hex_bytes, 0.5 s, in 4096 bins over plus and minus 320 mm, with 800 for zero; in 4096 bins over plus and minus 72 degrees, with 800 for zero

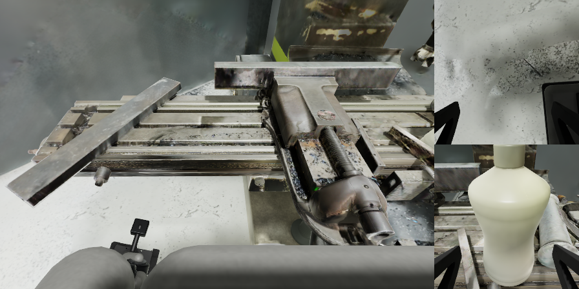R 506 269 271, 0 17 99, 100 0 0, 89. L -247 722 217, -16 87 47, 97 23 -10, 89. Base. Camera 362, 0 72 69, 100 -1 0

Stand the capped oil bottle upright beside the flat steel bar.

8047F395680C7FF7FC02E80080080080080080001C800800800
